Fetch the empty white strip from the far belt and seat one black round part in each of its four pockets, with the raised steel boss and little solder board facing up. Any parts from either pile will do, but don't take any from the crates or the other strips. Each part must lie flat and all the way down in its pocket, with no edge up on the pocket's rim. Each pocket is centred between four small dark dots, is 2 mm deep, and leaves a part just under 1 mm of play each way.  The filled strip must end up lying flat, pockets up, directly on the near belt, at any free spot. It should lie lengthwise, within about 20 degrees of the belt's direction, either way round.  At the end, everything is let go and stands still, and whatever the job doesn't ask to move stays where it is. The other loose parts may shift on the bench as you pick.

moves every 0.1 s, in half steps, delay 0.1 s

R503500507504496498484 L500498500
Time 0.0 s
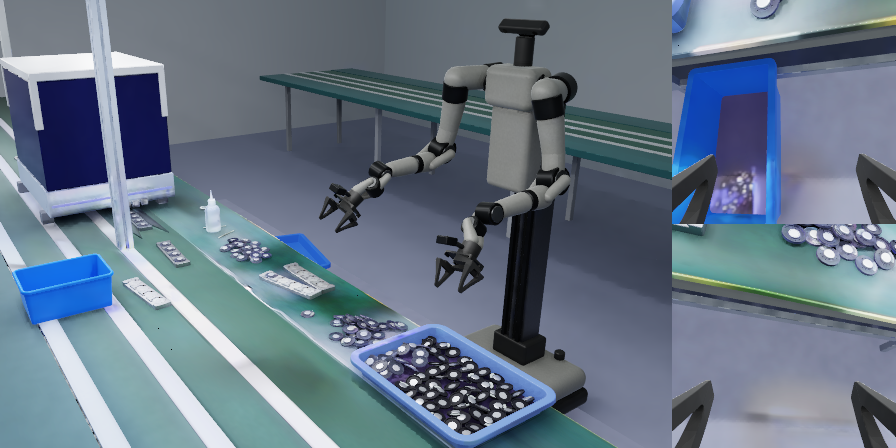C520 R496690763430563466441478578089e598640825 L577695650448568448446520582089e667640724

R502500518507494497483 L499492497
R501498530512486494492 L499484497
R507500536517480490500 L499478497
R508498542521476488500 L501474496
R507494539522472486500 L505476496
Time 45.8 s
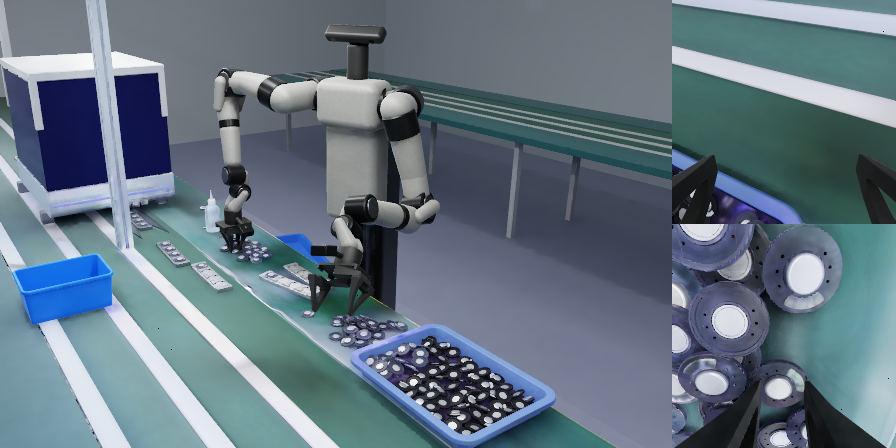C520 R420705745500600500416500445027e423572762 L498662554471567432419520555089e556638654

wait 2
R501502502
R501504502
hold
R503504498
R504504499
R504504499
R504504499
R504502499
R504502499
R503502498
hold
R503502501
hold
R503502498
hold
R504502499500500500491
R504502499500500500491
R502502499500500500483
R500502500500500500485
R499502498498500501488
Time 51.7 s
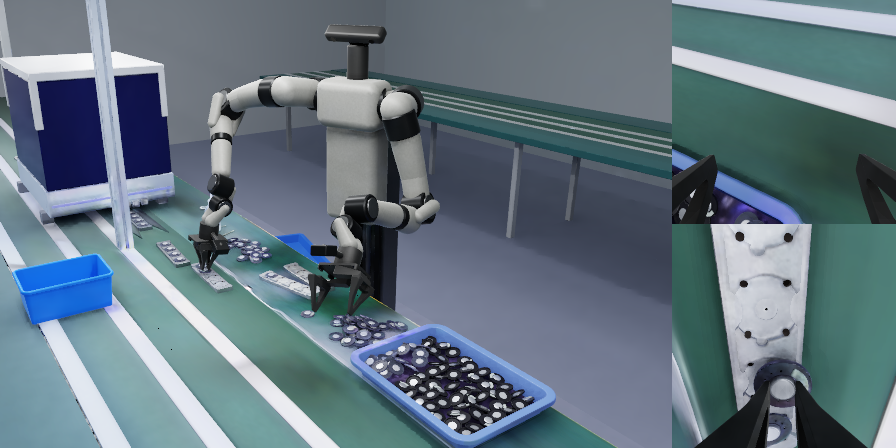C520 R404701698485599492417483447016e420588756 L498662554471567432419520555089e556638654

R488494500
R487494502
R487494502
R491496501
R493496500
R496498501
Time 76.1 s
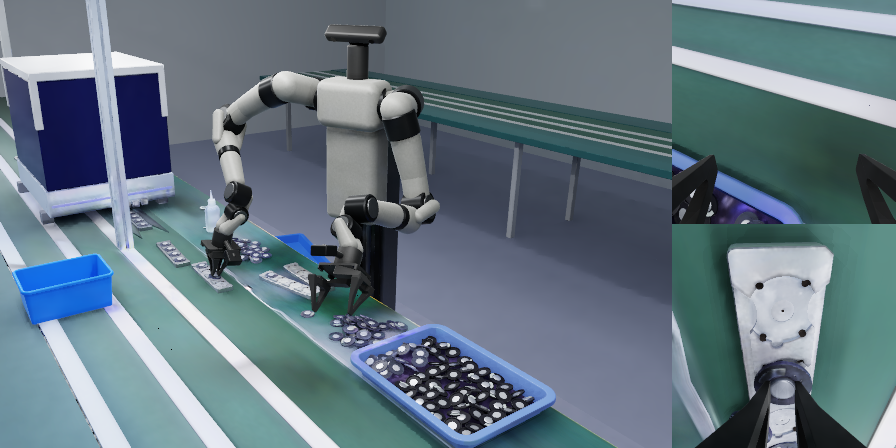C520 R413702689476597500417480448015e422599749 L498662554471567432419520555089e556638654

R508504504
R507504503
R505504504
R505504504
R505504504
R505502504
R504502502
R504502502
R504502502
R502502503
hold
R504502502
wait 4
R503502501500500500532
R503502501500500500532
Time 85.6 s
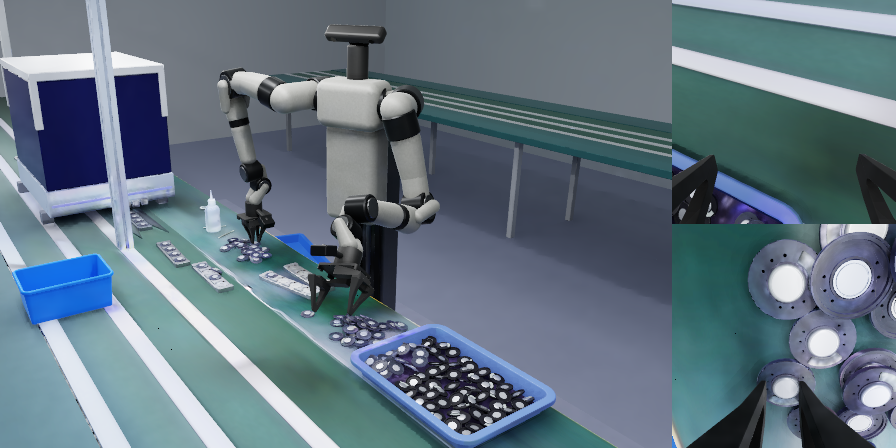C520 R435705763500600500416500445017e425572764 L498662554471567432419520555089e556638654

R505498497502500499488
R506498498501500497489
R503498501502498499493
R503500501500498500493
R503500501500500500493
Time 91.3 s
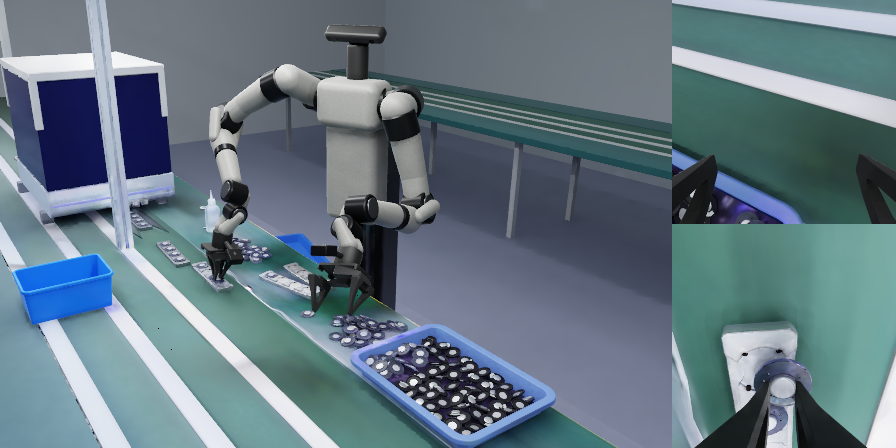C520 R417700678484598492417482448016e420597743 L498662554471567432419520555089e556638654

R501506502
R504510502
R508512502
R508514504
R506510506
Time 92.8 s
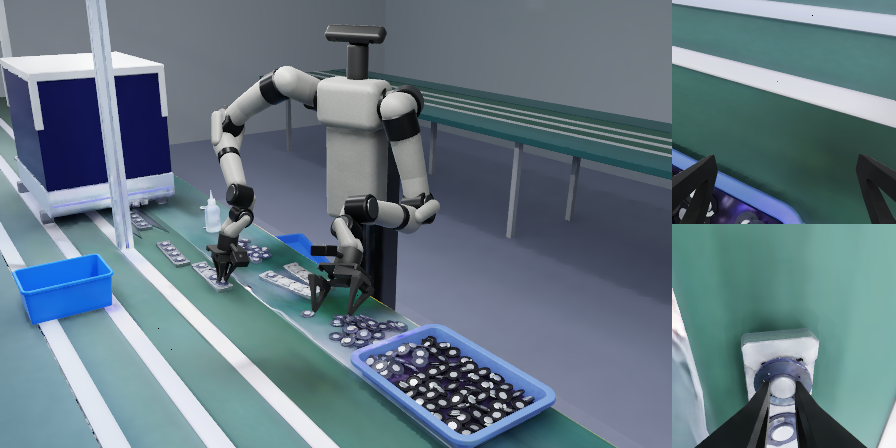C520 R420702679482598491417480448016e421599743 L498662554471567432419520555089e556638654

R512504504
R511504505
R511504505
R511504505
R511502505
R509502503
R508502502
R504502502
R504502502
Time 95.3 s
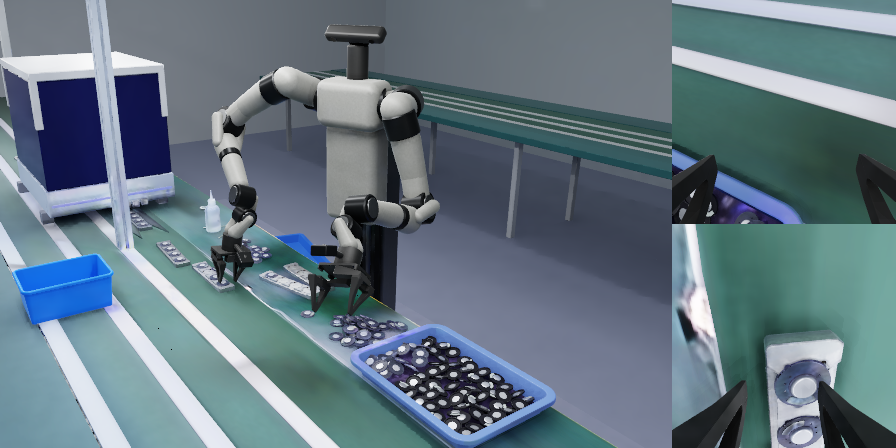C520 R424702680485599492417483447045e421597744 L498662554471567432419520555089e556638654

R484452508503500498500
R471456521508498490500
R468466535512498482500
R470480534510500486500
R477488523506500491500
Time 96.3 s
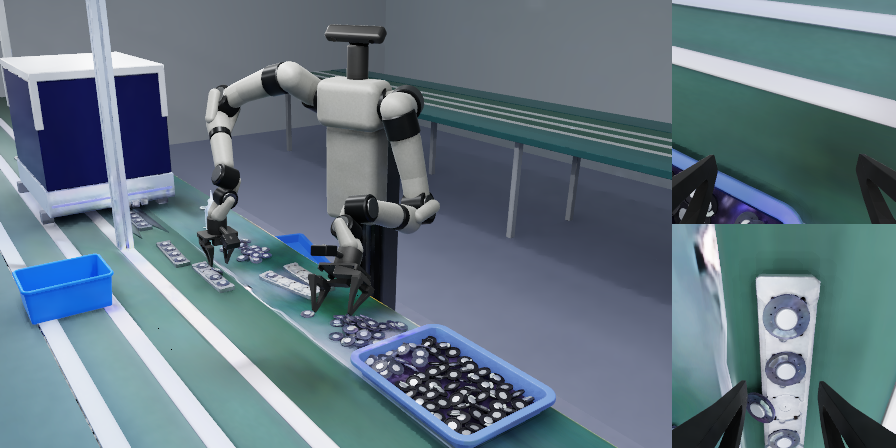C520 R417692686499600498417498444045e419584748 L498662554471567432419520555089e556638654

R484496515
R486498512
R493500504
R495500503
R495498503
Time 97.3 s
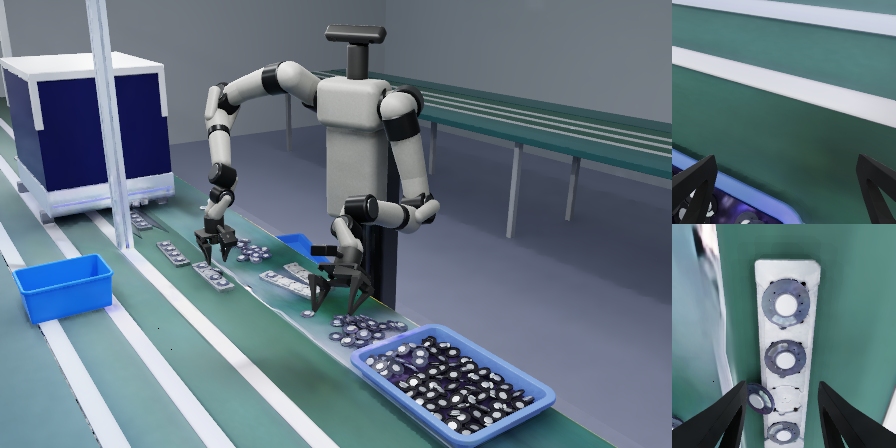C520 R415691688500600499417499445045e419582749 L498662554471567432419520555089e556638654

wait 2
R502500506498500501491
R503502515499500503491
R504504528495500511486
R509504532489500517491
R515508545488500518495
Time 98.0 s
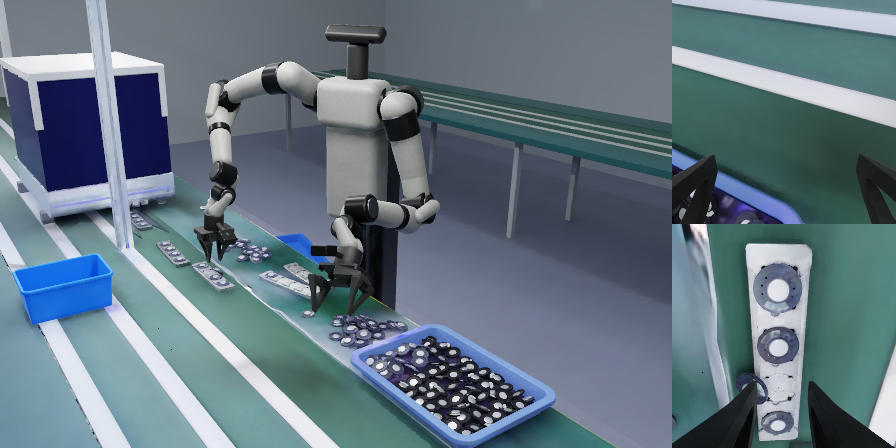C520 R414690691491599494417490445028e419580751 L498662554471567432419520555089e556638654

R514510551487500523500
R511510550484502527500
R514512551482502527500
R512518547485500522500
R510520541489500517500
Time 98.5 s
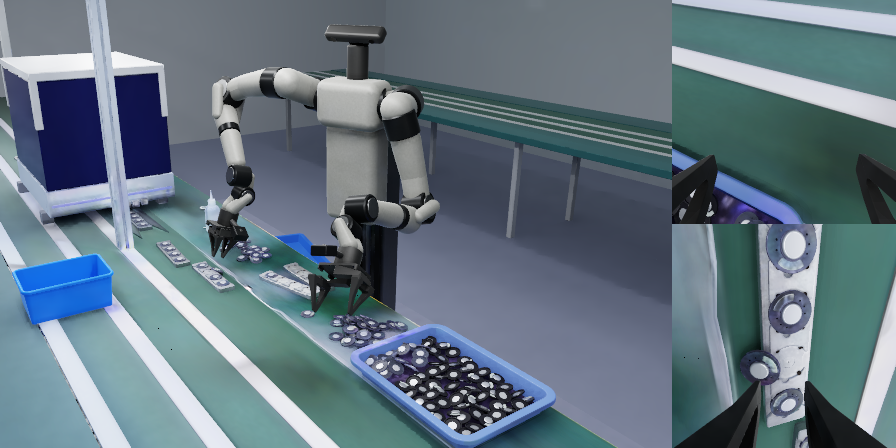C520 R415692702469593480422463448028e421579757 L498662554471567432419520555089e556638654

R504514524493500512500
R498516516498500508500
R493518507
R495518503498500504500
R502518499
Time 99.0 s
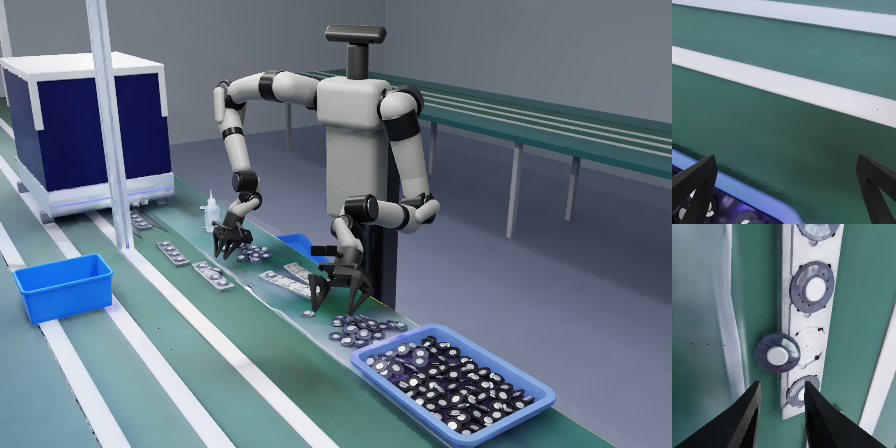C520 R415696706464591478425458450028e422582758 L498662554471567432419520555089e556638654

R498516494
R496514493e503522508
R498512494e502522511
R512514507
R512514518
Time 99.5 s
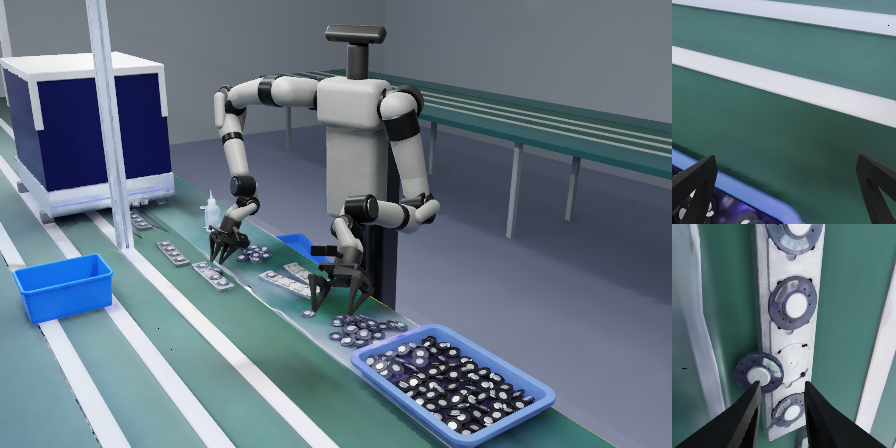C520 R413698703463589475425455451028e422585759 L498662554471567432419520555089e556638654

R504506509
R503504505
R503504505
R503504505
R502502503
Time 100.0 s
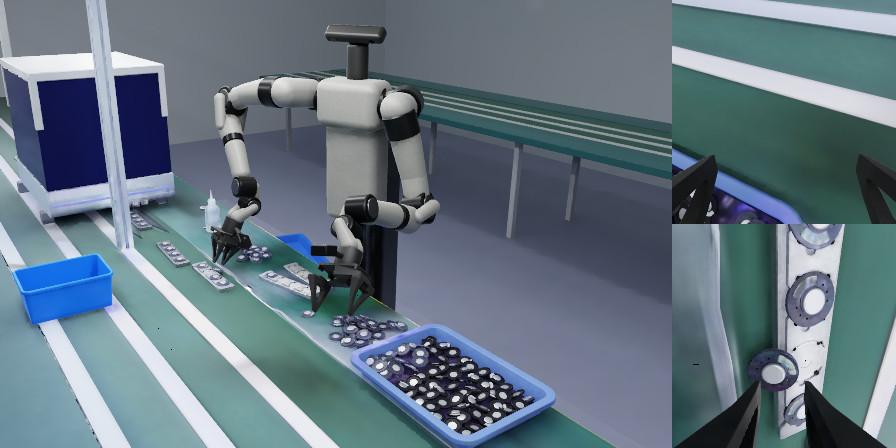C520 R414699704463590475425456451028e422586759 L498662554471567432419520555089e556638654

hold
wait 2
R501508502
R501516502
R502514503
R501512497
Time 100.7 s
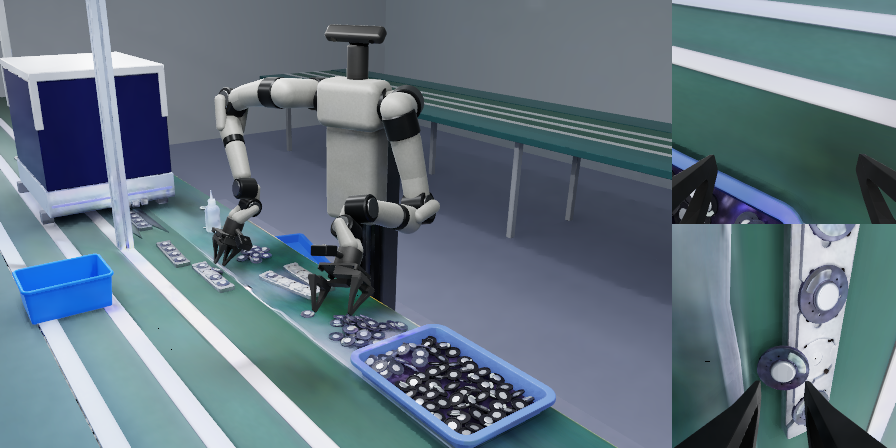C520 R414701706464590477425457450028e422587759 L498662554471567432419520555089e556638654

R496510493
R493514493
R497512495
R498510494e504518509
R497510492e505518511
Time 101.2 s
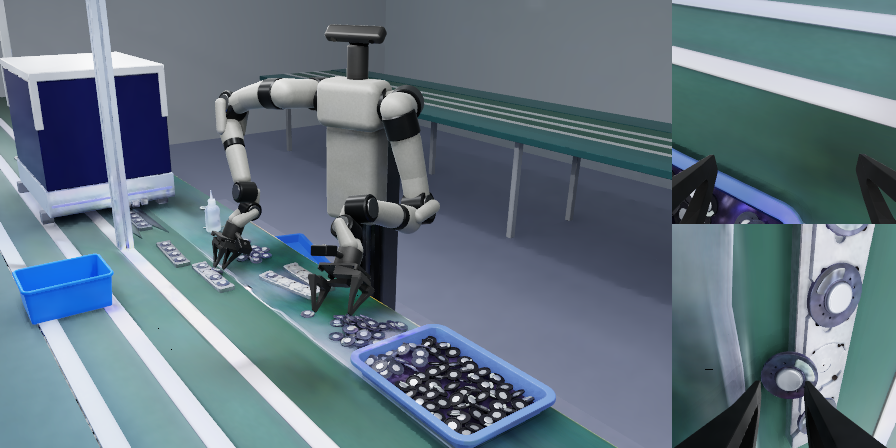C520 R412704704463590476425456450028e423590759 L498662554471567432419520555089e556638654

R507506500
R506504501
R508506504
R508506504
R508506504
R508504504
R508504502
R507506503
R508506504
R508504504
R507504503
R507504503
R507504503
R505504504
R505504504
R504504502
R506504501
R506504501
R504504502
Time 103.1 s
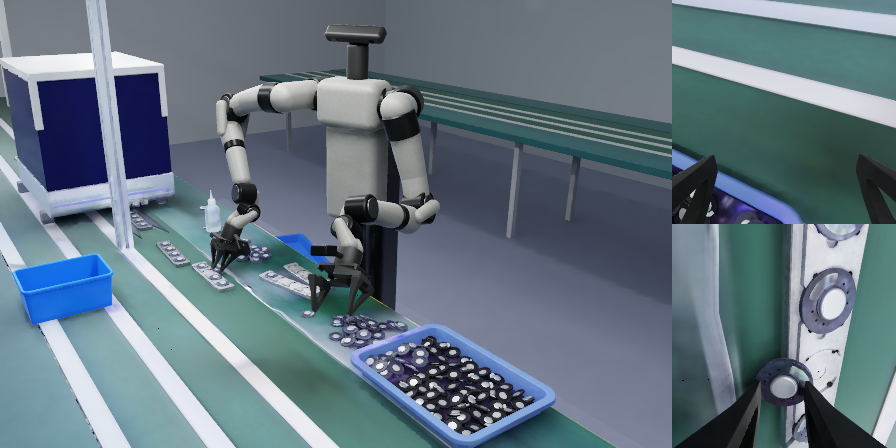C520 R413704704463590476426456450028e423591760 L498662554471567432419520555089e556638654

R505504504
R504502502
R504502502
R504504502
R504502502
R504502502
hold
hold
hold
R501502502
R500504500
R503504501
R503504501
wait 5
R502502499500500500491
R500502500500500500491
R500502500500500500484
R502502499500500500485
R500502500500500500487
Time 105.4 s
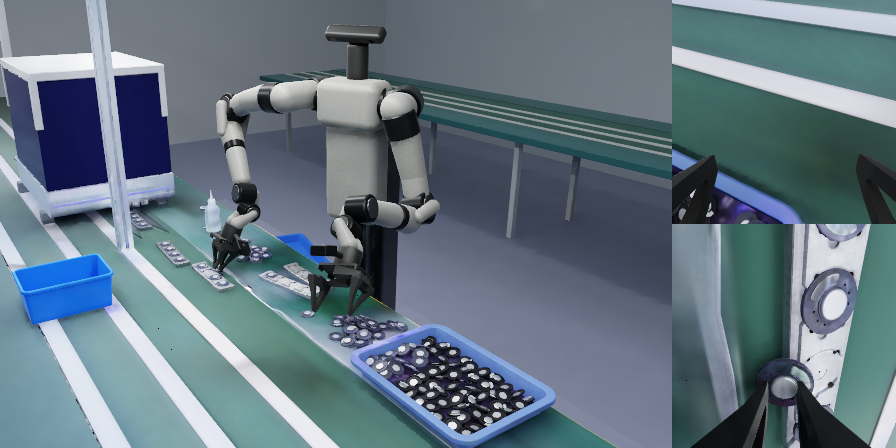C520 R412704704463589476426455450016e423591760 L498662554471567432419520555089e556638654

R500504500500500500488
R500504500500500500493
R500504500500500500493
R500504500500500500493
hold
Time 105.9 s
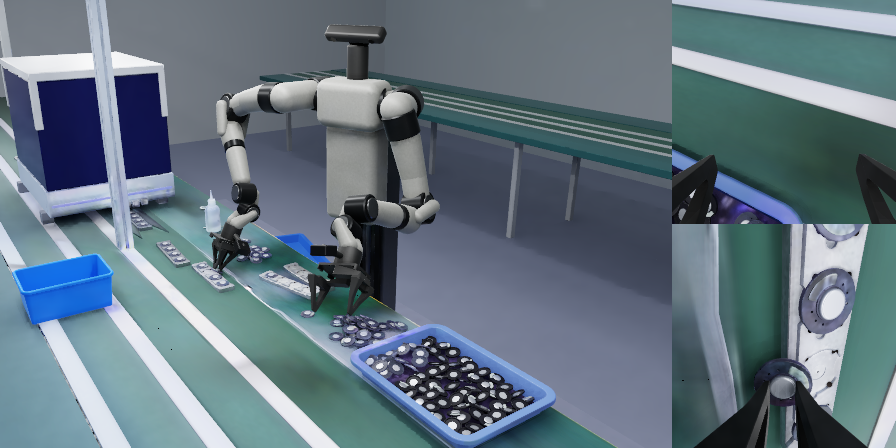C520 R412704704463589476426455450016e423590760 L498662554471567432419520555089e556638654

R504494502
R508486504
R509466506506502494490
R503446505509502489490
R465448483510500486490
R430460467512500485490
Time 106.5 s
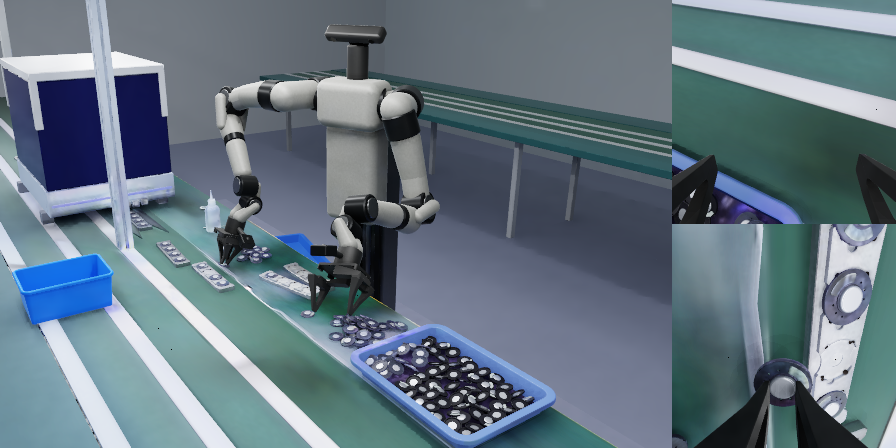C520 R416698706473595483421469447016e422585760 L498662554471567432419520555089e556638654

R435472466507502493490
R443484468504502495490
R455496472506500491490
R456500474504500492490
R465492468
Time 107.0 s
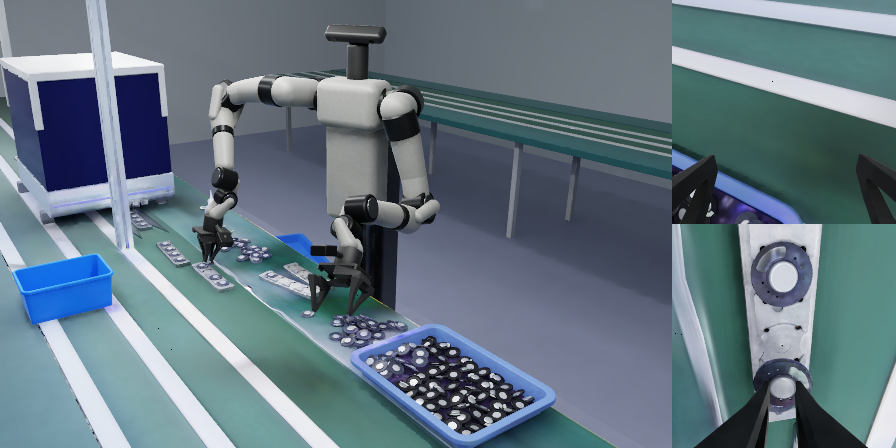C520 R404697702483598493418482446016e420582758 L498662554471567432419520555089e556638654

R479500475497500502490
R493512486
R491514487
R489506491
R497504495
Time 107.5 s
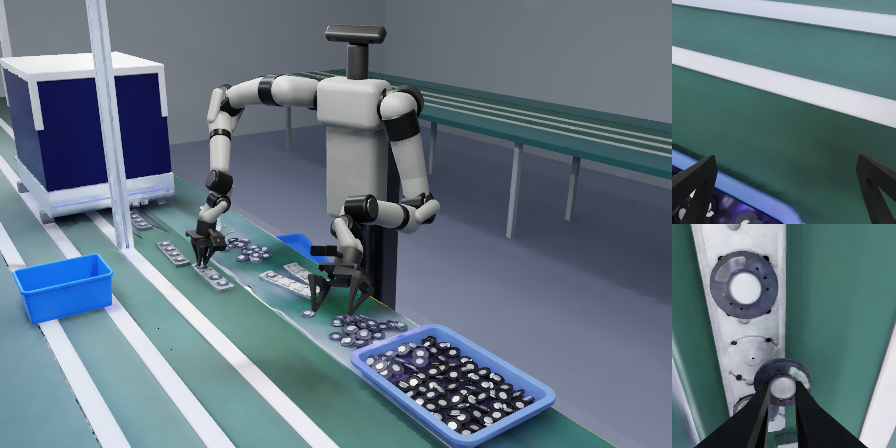C520 R402699699483598492418481446016e420585757 L498662554471567432419520555089e556638654

R501504494
R502506496
R503506498
R501504497
R497500492
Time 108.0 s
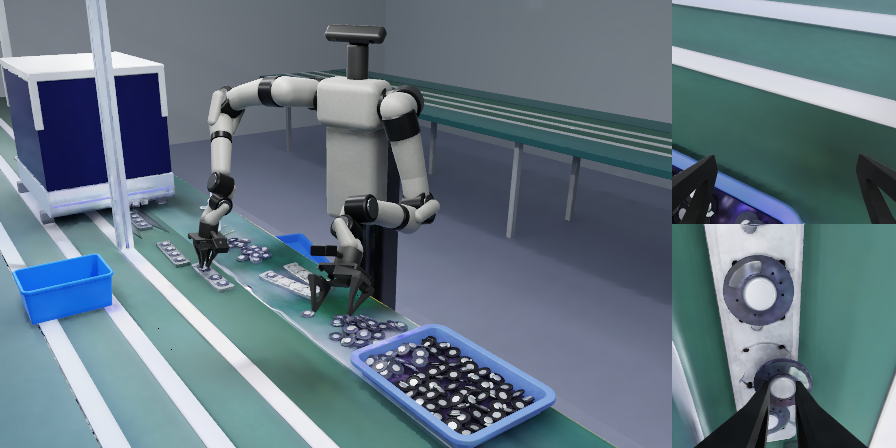C520 R404701700484598492417482446016e420586757 L498662554471567432419520555089e556638654

R496498493
R493496493
R493496493
R493496493
R493496493
R495496496
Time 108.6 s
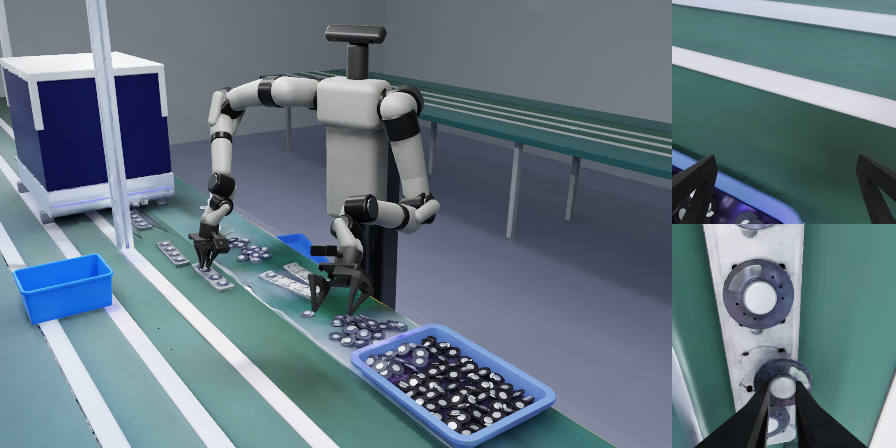C520 R404701699483598491418481446016e420587757 L498662554471567432419520555089e556638654

R495498496
hold
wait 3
R501502502
R506504501
R508506502
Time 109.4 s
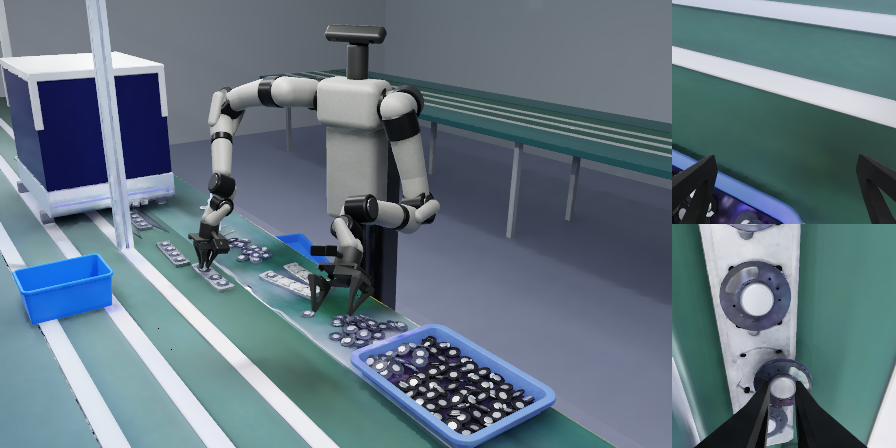C520 R403701699482598491418480447016e421587757 L498662554471567432419520555089e556638654

R512506500
R511506502
R514504503
R515504505
R515502505
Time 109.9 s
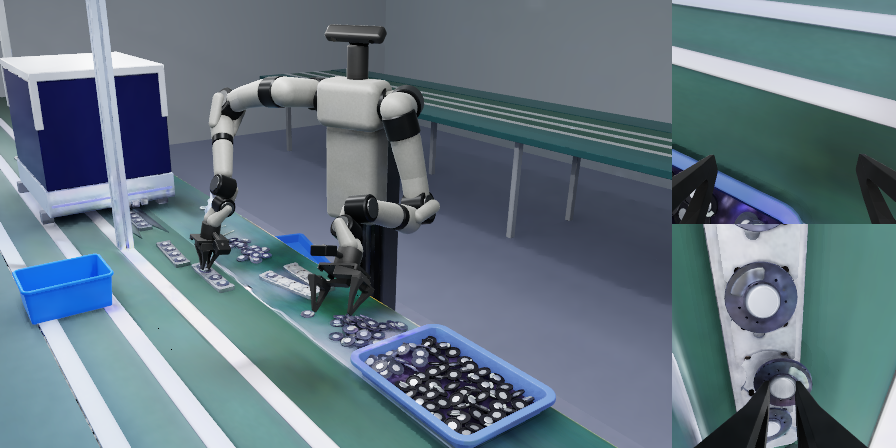C520 R404701700481598491418479447016e421588757 L498662554471567432419520555089e556638654

R518502505
R518502505
R518502505
R518502505
R513502506
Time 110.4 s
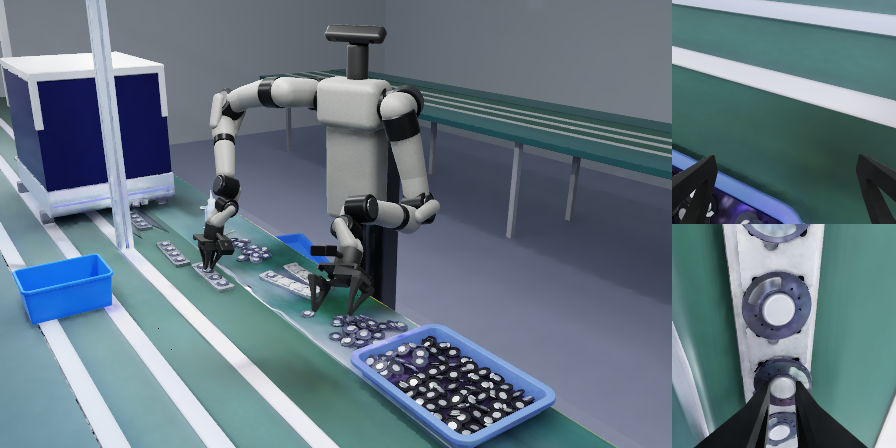C520 R407702700481598490418479446016e421588757 L498662554471567432419520555089e556638654

R509502506
R511502505
R509502503
R509502503
R508502504
R507502503
R507502503
R506502501
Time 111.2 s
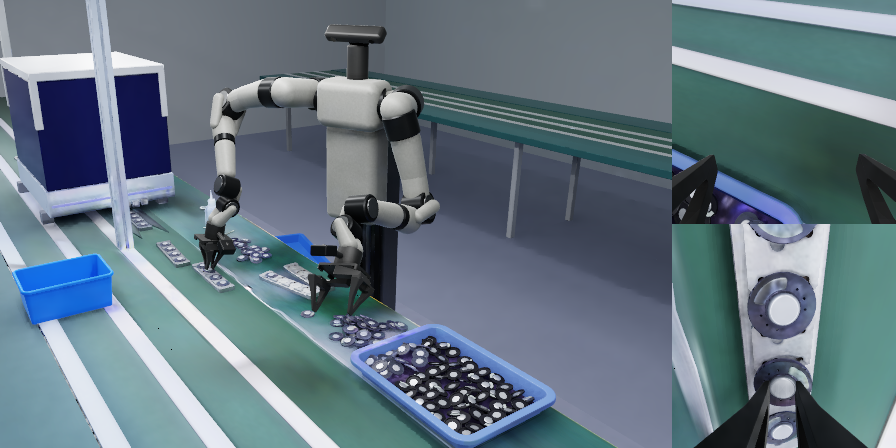C520 R407702700481598490418479446016e421587757 L498662554471567432419520555089e556638654

R506502501
R504502499
R503502501
hold
R493498497
R486494493
R477482491
R470472487
R460466483501500502490
R456462476
R462478479
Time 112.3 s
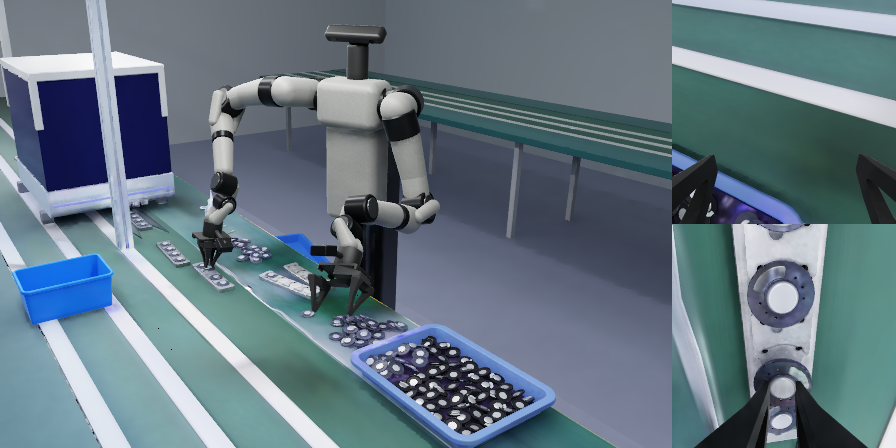C520 R405699700485599494417484446016e420586757 L498662554471567432419520555089e556638654

R471494485
R483500489
R485500491
R490500492
R491502497
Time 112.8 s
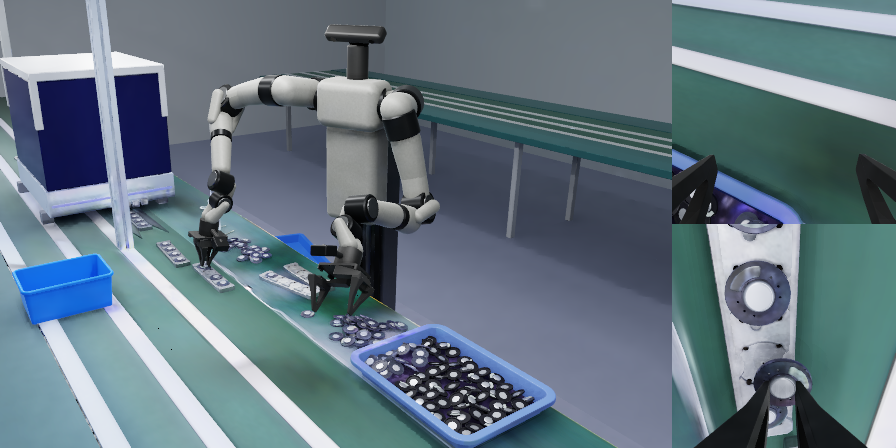C520 R405699699485599493417483447016e420585757 L498662554471567432419520555089e556638654

R491502497
R491502494496498505490
R487498492496498505490
R486496493
R483494492
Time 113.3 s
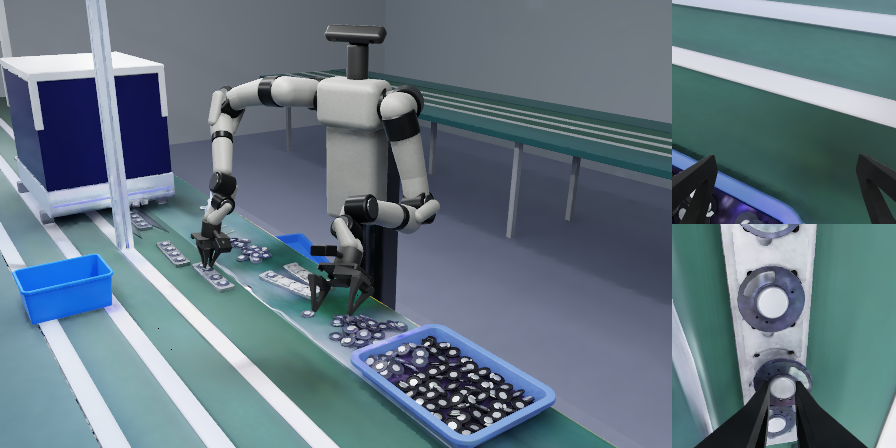C520 R406700700485599493417484447016e420586757 L498662554471567432419520555089e556638654

R482494490
R482494490
R483494492
R484494494
R489496495
R493498497
R496498498
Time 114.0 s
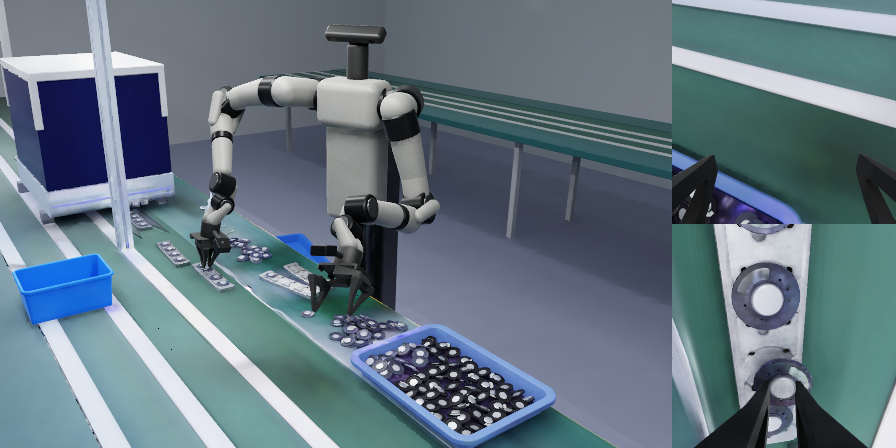C520 R405700700484598492418482446016e420586757 L498662554471567432419520555089e556638654

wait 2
R500504500
R504510502
R508514504
R509514503
R513512506
R513508506
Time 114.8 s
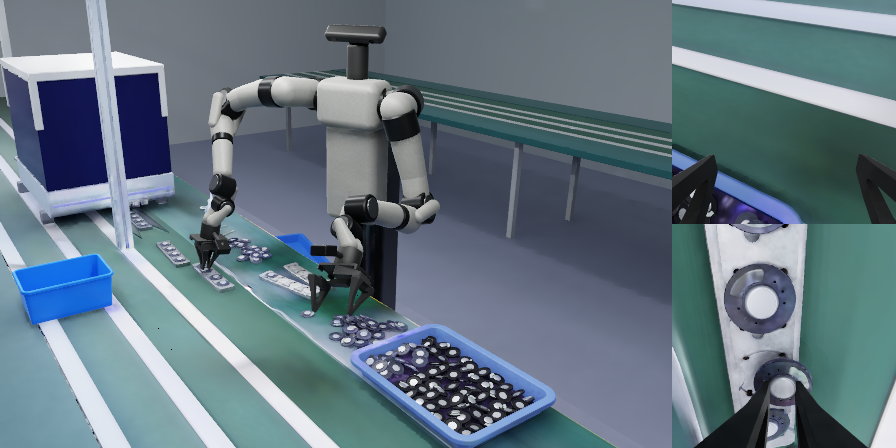C520 R405702700483598491418481446016e421587757 L498662554471567432419520555089e556638654

R512504504
R516504506
R518506510
R521504510
R520504508
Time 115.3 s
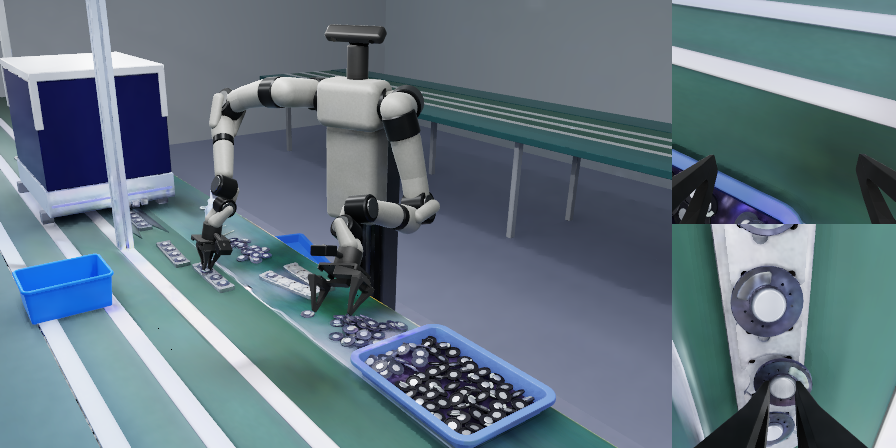C520 R405702700482598490418479446016e421588757 L498662554471567432419520555089e556638654

R521504510
R518504510
R517504511
R514504510
R514504510
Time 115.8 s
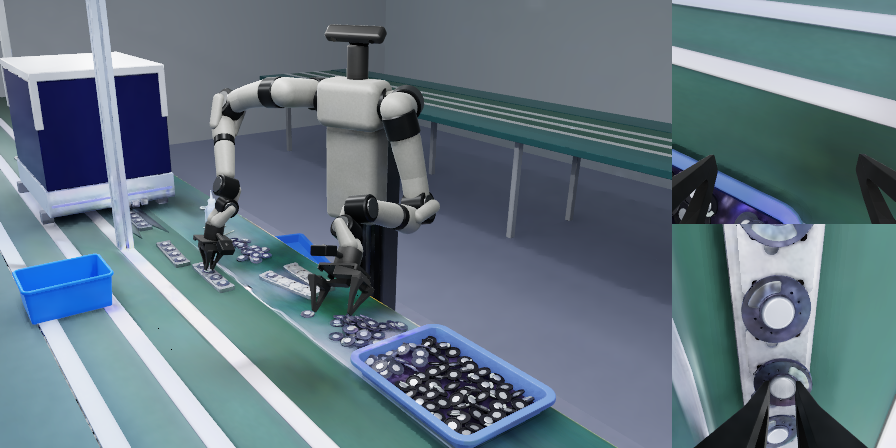C520 R407702699481598490419479446016e421588757 L498662554471567432419520555089e556638654

R514504510
R514504510
R510504508
R509504506
R508504504
R507504503
R505504504
R505502504
R505502504
R504502502
R504502502
R504502502
R503502501
R503502501
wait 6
R501502502502500499531
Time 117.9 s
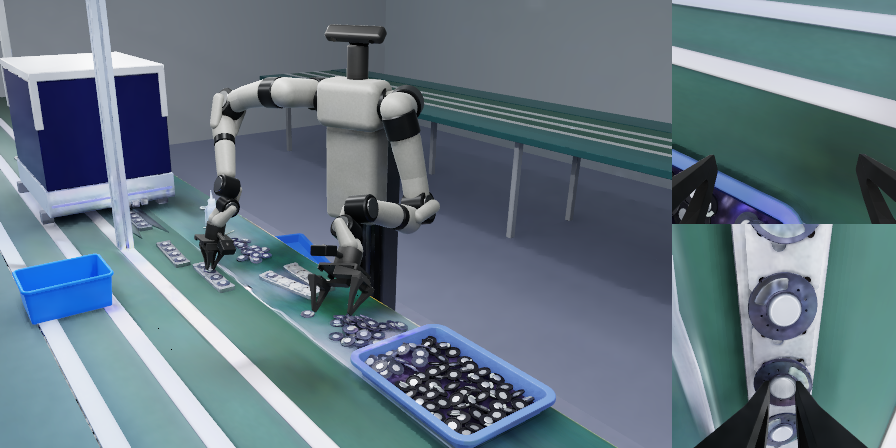C520 R407702700482598490418480446016e421588757 L498662554471567432419520555089e556638654

R501502502502500499531
R497500499501500502523
R494498499499502503506
R482490488496500505500
R484492487
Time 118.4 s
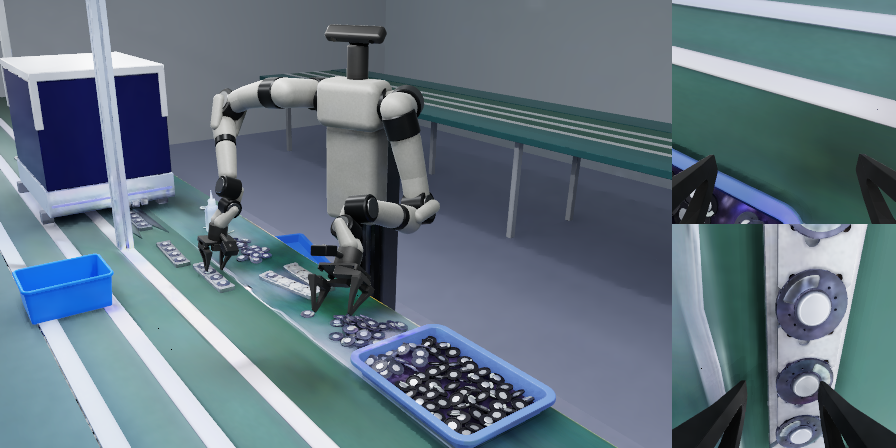C520 R410703703485599493417483446046e421587757 L498662554471567432419520555089e556638654

R486494490
R490484492
R494476494
R498460487
R497448481500500500500
R505456468504500492500
R511470466507500486500
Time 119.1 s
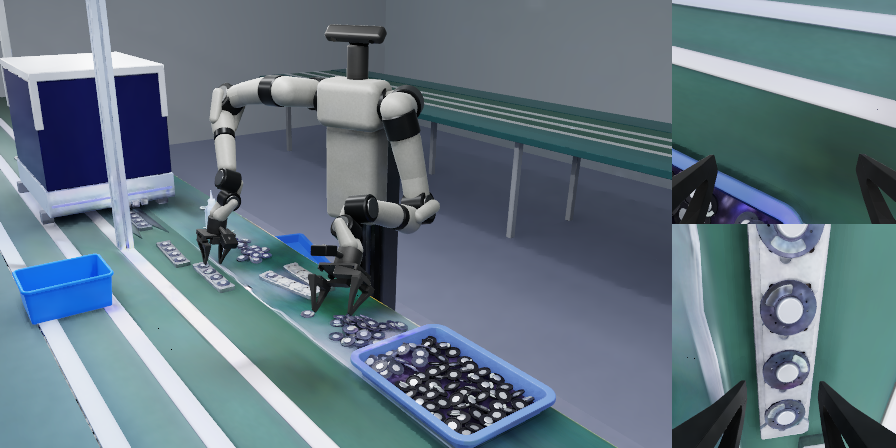C520 R410695699486599494417485446046e420584757 L498662554471567432419520555089e556638654

R512478463506498487500
R508486468502498492500
R500488471499498496500
R501492476502498496500
R501492476502498496500
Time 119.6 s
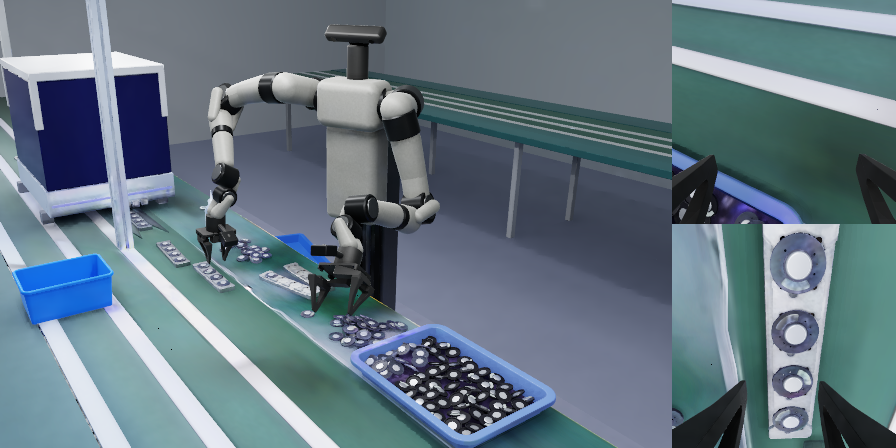C520 R415693694497600499417497445046e420584755 L498662554471567432419520555089e556638654

R498492475501500497500
R493492483501500497500
R493492483
R494492480502500499500
R495494482
